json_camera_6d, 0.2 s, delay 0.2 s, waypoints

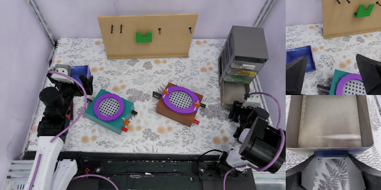R 452 66 1026, 14 -58 80, 99 12 -9, 50. L -247 -74 839, 18 -83 53, 98 11 -16, 88. Camera 972, -2 -50 -87
{"right": {"position": [0.452, 0.066, 1.026], "rotation": [0.046, -0.807, -0.588, 0.989, 0.120, -0.088], "gripper": 0.050}, "left": {"position": [-0.247, -0.074, 0.839], "rotation": [-0.071, -0.547, -0.834, 0.981, 0.114, -0.158], "gripper": 0.088}}

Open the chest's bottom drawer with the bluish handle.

{"right": {"position": [0.449, 0.075, 1.024], "rotation": [0.049, -0.810, -0.585, 0.990, 0.117, -0.079], "gripper": 0.070}, "left": {"position": [-0.247, -0.074, 0.839], "rotation": [-0.071, -0.547, -0.834, 0.981, 0.114, -0.158], "gripper": 0.088}}
